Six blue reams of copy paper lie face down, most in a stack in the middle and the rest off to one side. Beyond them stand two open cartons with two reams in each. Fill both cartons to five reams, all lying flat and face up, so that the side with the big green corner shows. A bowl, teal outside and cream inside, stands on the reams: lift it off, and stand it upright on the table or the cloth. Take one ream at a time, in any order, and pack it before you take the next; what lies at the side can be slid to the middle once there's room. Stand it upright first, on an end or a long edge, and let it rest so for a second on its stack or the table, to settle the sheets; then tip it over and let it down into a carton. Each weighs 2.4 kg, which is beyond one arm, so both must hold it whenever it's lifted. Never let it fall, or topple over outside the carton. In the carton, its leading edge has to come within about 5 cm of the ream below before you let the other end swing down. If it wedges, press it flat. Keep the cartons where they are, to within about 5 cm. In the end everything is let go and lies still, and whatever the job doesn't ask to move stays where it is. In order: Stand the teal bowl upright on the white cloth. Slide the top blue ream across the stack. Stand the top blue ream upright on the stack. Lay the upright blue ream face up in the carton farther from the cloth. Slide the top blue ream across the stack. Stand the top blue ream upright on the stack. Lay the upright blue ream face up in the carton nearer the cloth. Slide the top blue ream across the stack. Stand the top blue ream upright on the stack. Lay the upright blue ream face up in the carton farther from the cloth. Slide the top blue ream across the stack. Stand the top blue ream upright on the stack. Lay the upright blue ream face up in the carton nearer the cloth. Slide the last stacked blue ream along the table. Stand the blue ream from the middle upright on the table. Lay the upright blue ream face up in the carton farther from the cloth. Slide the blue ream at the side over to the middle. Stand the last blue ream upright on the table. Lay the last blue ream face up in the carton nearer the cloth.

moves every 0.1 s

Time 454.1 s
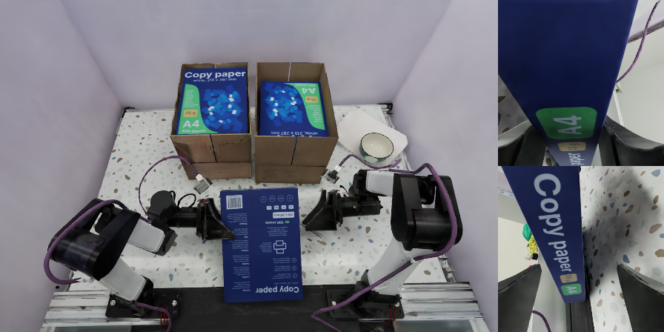C557 R535679321401510500509586551086 L488679315600502499501416446048

R495479509515503504500 L501492505509498497490
R493483510516501501500 L501493505508498497490
R491487510515500499500 L501493505508499497490
R489493507511499499500 L501493505508499497490
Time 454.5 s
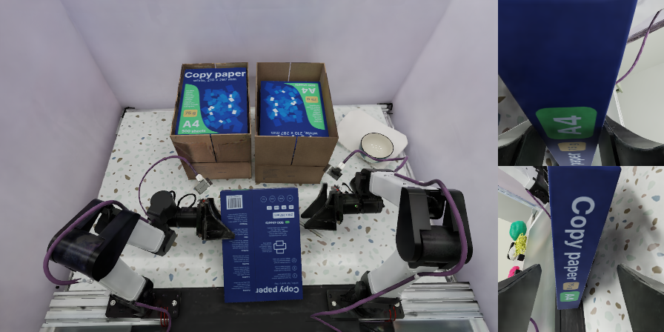C557 R534675322400510502509576564086 L488678315600502499501416446048

R488499507505499499500 L501493505508499497490
R489501510502500499500 L501493505508499497490
R489500511 L501493505508499497490
R490499512502501499500 L501493505508499497490
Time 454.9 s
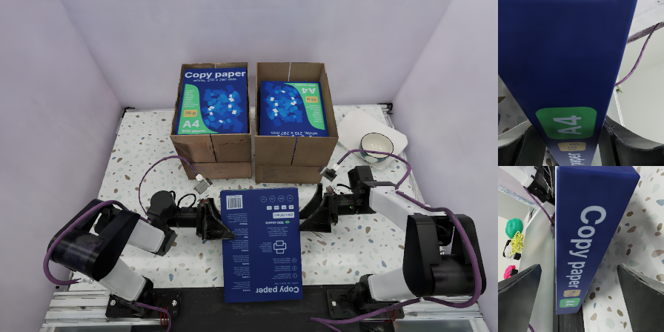C557 R530675321401510501509575565086 L488679315600502499501416446048

R490499513503502499500 L501493505508499497490
R491499513503503499500 L501493505508499497490
R491499513502504500500 L501493505508499497490
R491497515502504500500 L501493505508499497490
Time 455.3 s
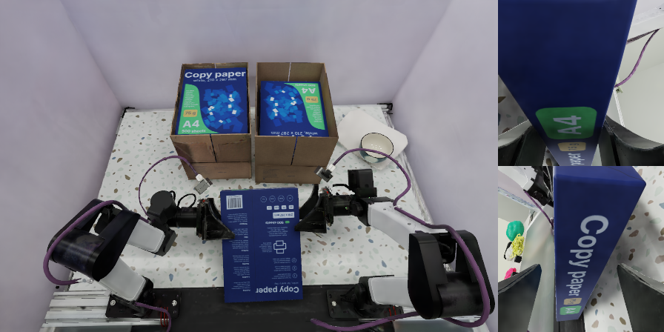C557 R527675321400510502509576564086 L488679315600502499501416446048

R491496515501505501500 L501493505508499497490
R490495516500505502500 L501493504508499497490
R490495514498506503500 L501492504508499497490
R490495514496506504500 L501492504508499497490
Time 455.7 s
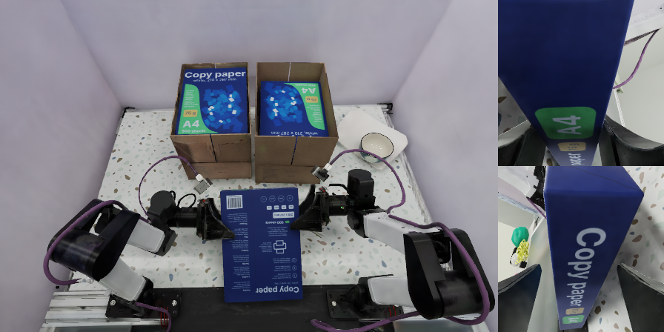C557 R525675321400508504508580560086 L488679315600502499501416446048

R490495515493507505500 L501492504508499497490
R490493514490507506500 L501492503508499497490
R492493513494506505474 L501492503508500497490
R495492512499505503474 L501492503508500497490
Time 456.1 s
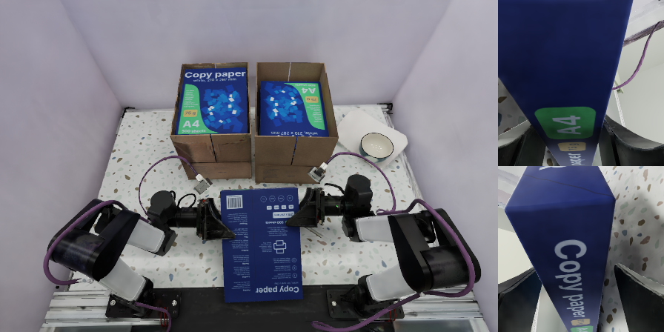C557 R522675323400504505507587549071 L488679315600502499501416446049

R497492511503505502460 L501492504508499497490
R498495510504504501460 L501492503508500497490
R499497509504504500460 L501492503508500497490
R499498508503504500460 L501492503508500497490
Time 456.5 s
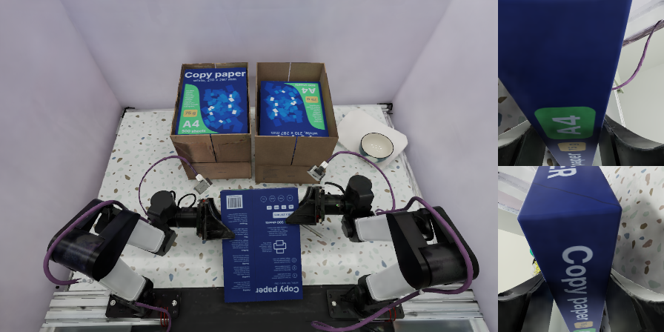C557 R522674323400503506506587549050 L488679315600502499502416446049

R499498508503504500460 L502492503508500497490
R499498508503504500460 L502492503507500497490
R499498508503504500490 L501492503507500497490
R499498508503503500490 L501492504508499497490
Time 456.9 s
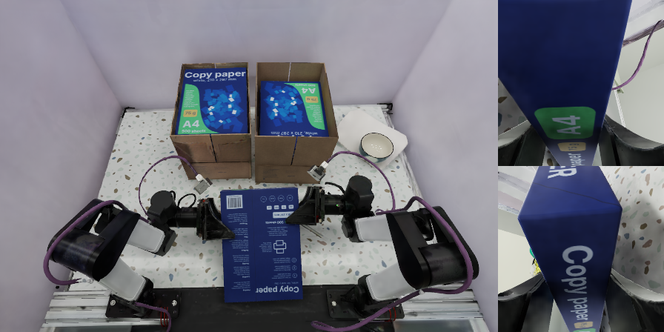C557 R522674323400503506506587549050 L488679315600502499502416446049

R499494509505503501490 L501492504503500500490
R499490509507503501490 L501493503499501503490
R498482510511503502490 L499492502494502506490
R498475510514502503490 L498491501490502508490
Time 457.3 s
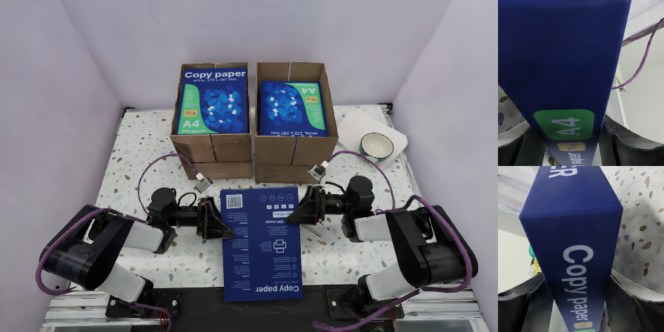C557 R522673323400502506505586551050 L488678316600505499504417444049

R497465510520502504490 L496486501492503507490
R495456511525501505490 L495482500494503506490
R493448512530502504490 L492480501496503504490
R491443513533502503490 L490479501495503503490
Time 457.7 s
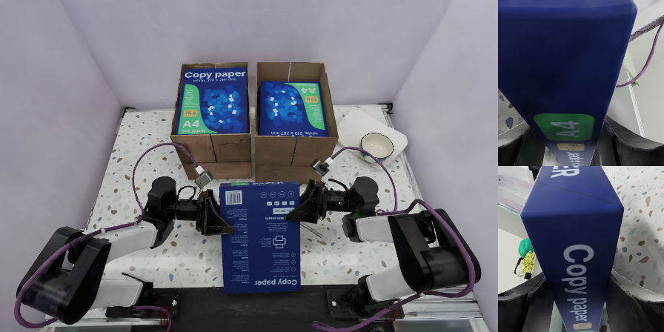C557 R522667325400499507504577564049 L488673318600509498506426433049

R489442514534501504490 L488481502495503503490
R488443515534500505490 L487483501493503503490
R488449514533498504490 L487487499491503503490
R488451512532496502490 L488489497490504503490
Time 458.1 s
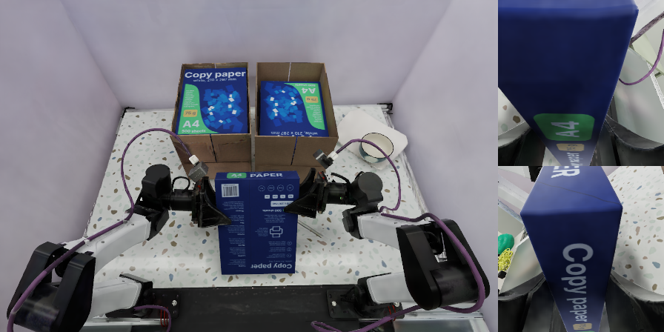C557 R520660328400495508503560580049 L485667324599510499505444418049

R489453509531495499490 L489491495490504502490
R490453507531494497490 L490491493490504502490
R492451504533495496490 L491489492491504501490
R493449504534496497490 L492487491492504500490
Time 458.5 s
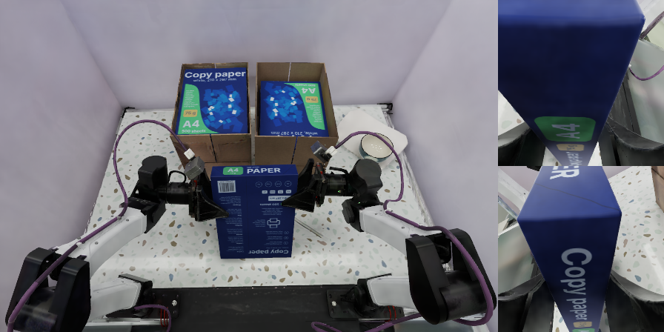C557 R518655330400498504503543590049 L484663328599511500505460408049

R493446504536497499490 L493484493495504500490
R494444504538498500490 L493480494497504499490
R495442503540498501490 L494478495499504499490
R496440502542498502490 L495475495501504498490
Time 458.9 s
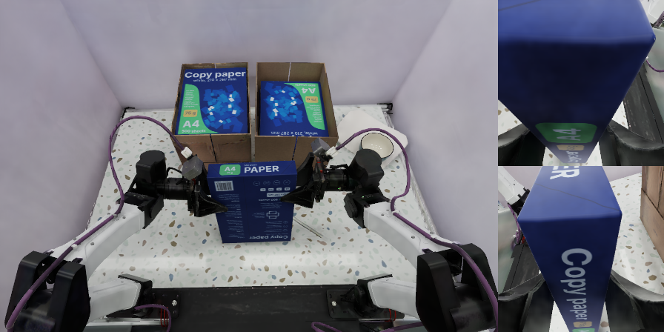C557 R517651332400499503503523597049 L484661331599512501504479402049

R497441500544498502490 L495476493504504498490
R497443498545498503490 L495479492505504497490
R497453496536497502490 L496483489500505497490
R497460496527497502490 L497485488495505497490
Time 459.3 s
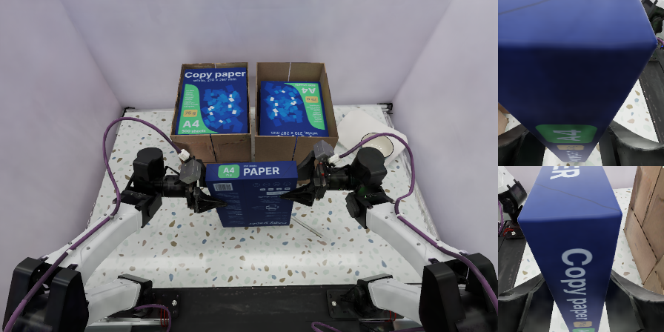C557 R517649333400499503503503600049 L483658334599512504504499400049

R497466496519497502490 L497486486492505497490
R497470496514497502490 L497486486490505497490
R498469496513497502490 L498486486489505497490
R498471496511497502490 L498485486490505497490
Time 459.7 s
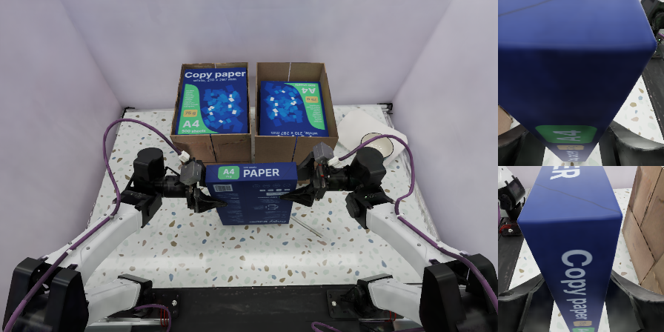C557 R517649333400500503503501600049 L483659334599513504504501400049

R498474496510497502490 L498484486491505497490
R498474496509497502490 L498484487491505496490
R498476496508497502490 L499483487492505496490
R498479496506497501490 L499483487493505496490
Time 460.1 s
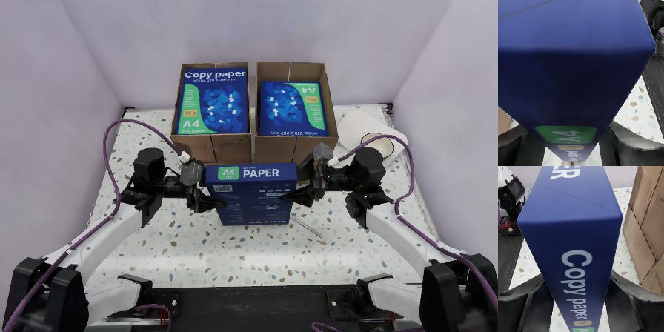C557 R517650333400500503503501600049 L483659334599513504504501400049

R498480496505497501490 L499483488494505496490
R498482496505498501490 L499483489494505496490
R498480497506498501490 L500483490495505496490
R498479498507498502490 L500483491496505496490
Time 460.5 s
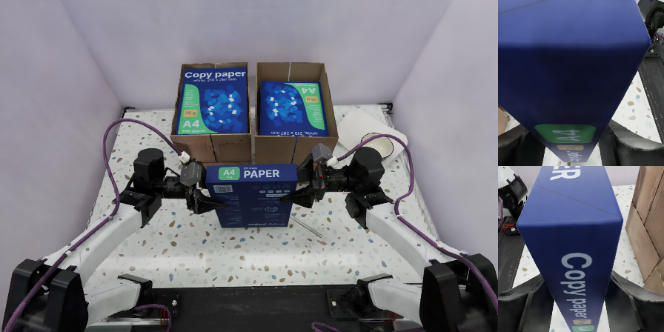C557 R517651332400501502502504600049 L483659333599514503504499400049

R498478498507498502490 L500483491496505496490
R498478498508498502490 L500483492497505496490
R498478498508498502490 L501484492496505496490
R498478499508498502490 L501487492496504496490
